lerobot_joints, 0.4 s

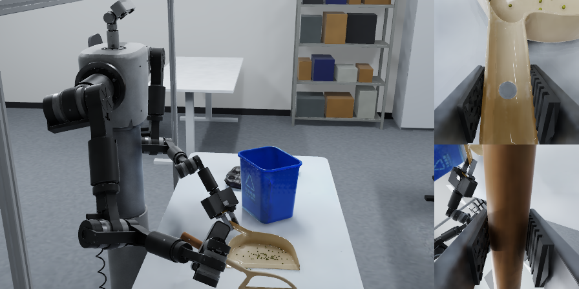R joints -77 56 122 -69 70 139 7, 400 -531 209, -22 81 -54, -42 -58 -70, 24. L joints -89 -111 153 -77 30 60 -32, 452 -104 49, 52 -38 -76, -60 -80 -1, 29. Camera 563 -1774 991, -10 93 -34, 99 10 0
{"right_j1.pos": -76.6, "right_j2.pos": 55.5, "right_j3.pos": 121.9, "right_j4.pos": -68.5, "right_j5.pos": 70.2, "right_j6.pos": 138.9, "right_j7.pos": 7.2, "right_grip.pos": 30, "left_j1.pos": -88.7, "left_j2.pos": -110.6, "left_j3.pos": 153.5, "left_j4.pos": -77.5, "left_j5.pos": 30.4, "left_j6.pos": 60.0, "left_j7.pos": -31.8, "left_grip.pos": 37}

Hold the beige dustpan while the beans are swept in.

{"right_j1.pos": -76.6, "right_j2.pos": 55.7, "right_j3.pos": 121.6, "right_j4.pos": -68.8, "right_j5.pos": 70.1, "right_j6.pos": 139.0, "right_j7.pos": 7.1, "right_grip.pos": 0, "left_j1.pos": -88.2, "left_j2.pos": -107.7, "left_j3.pos": 153.2, "left_j4.pos": -81.7, "left_j5.pos": 29.0, "left_j6.pos": 61.0, "left_j7.pos": -30.3, "left_grip.pos": 33}
